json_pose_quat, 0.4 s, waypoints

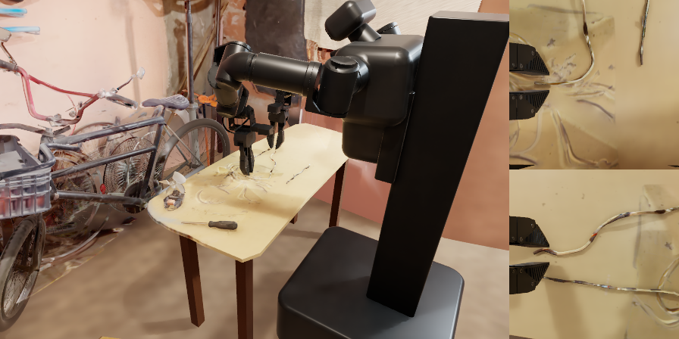R 433 -188 24, 1 19 -98, 99 14 3, 21. L 392 87 36, -8 -1 -100, -13 99 0, 21. Camera -331 1094 765, 49 -71 -50, -83 -56 0
{"right": {"position": [0.433, -0.188, 0.024], "rotation": [0.060, -0.652, -0.752, -0.075], "gripper": 0.021}, "left": {"position": [0.392, 0.087, 0.036], "rotation": [0.041, 0.065, -0.997, 0.001], "gripper": 0.021}}

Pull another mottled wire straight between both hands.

{"right": {"position": [0.431, -0.188, 0.002], "rotation": [0.057, -0.652, -0.752, -0.073], "gripper": 0.022}, "left": {"position": [0.393, 0.089, 0.014], "rotation": [0.041, 0.063, -0.997, 0.000], "gripper": 0.022}}
